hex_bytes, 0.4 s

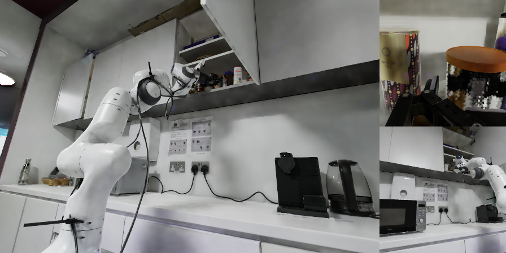R 172 -638 1156, 89 1 46, 46 -1 -89, 87. Camera 131, -1 -27 96, 100 -4 0

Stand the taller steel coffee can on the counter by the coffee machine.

7F980A804800800800002
